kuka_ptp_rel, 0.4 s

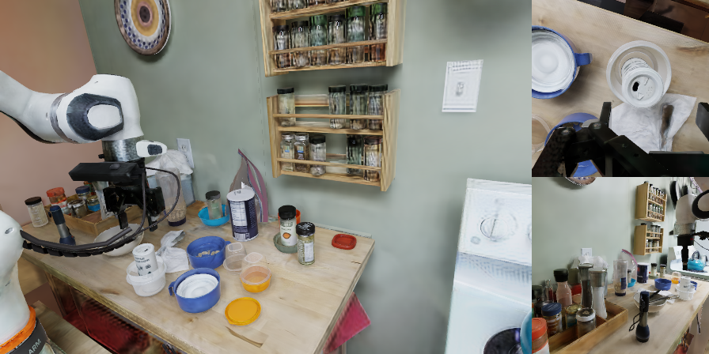R joints 9 -33 -3 -163 -3 126 -9, 306 32 165, -7 -2 -100, -29 96 0, 75. Camera -72 -607 516, 77 53 -35, 54 -84 -8

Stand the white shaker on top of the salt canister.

PTP_REL {A1 -0.03, A2 1.00, A3 -0.07, A4 -0.81, A5 -0.11, A6 1.63, A7 -0.22}
GRIP(75.5)
